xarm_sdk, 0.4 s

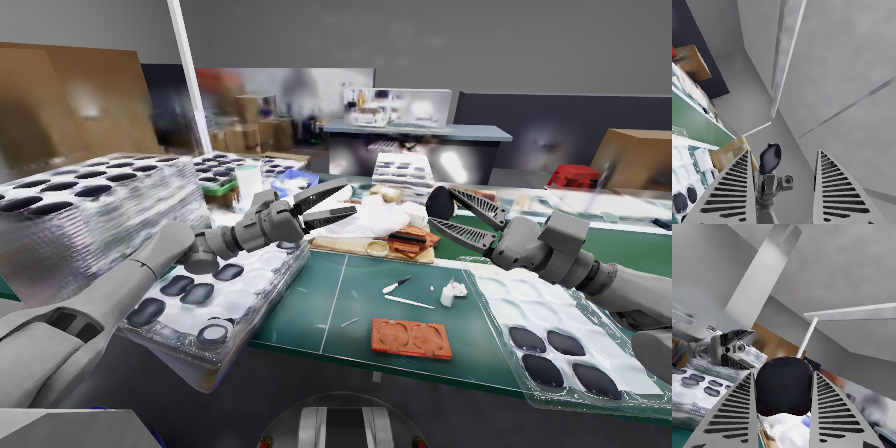R 252 -195 370, 57 79 21, 67 -60 44, 74. L 289 2 374, 12 -94 33, -44 25 86, 83. Base. Camera -236 24 613, 87 0 -50, 0 -100 0
right.set_servo_cartesian([251.6, -194.6, 370.5, 64.3, -60.7, 167.2])
right.set_gripper_position(525)
left.set_servo_cartesian([289.3, 1.9, 374.4, 69.1, -22.4, 15.3])
left.set_gripper_position(587)
base.move(0.0, 0.0, 0.0)

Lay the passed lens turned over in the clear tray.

right.set_servo_cartesian([258.4, -242.2, 337.8, 72.4, -67.9, 153.6])
right.set_gripper_position(437)
left.set_servo_cartesian([300.0, 41.6, 344.4, 78.6, -27.4, 14.8])
left.set_gripper_position(593)
base.move(-0.2, -0.1, 0.0)
